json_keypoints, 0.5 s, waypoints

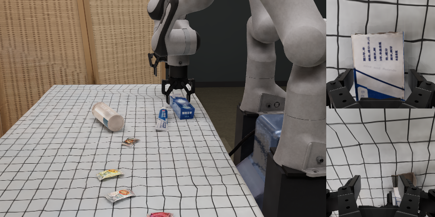R 394 -423 118, 1 42 -91, -100 1 0, 50. L 327 -275 26, -1 1 -100, -99 -14 0, 72. Camera 374 1181 438, 1 -96 -29, -100 -1 0
{"right": {"points": [393.2, -473.3, 226.8, 429.2, -423.5, 117.9, 359.1, -422.6, 117.7]}, "left": {"points": [327.6, -277.1, 146.4, 281.5, -281.8, 26.5, 372.5, -269.0, 26.2]}}

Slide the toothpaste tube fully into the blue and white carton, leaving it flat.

{"right": {"points": [393.6, -473.6, 226.5, 429.3, -423.9, 117.5, 359.3, -423.0, 117.5]}, "left": {"points": [325.7, -275.8, 143.9, 280.1, -282.5, 24.0, 371.2, -269.8, 23.9]}}
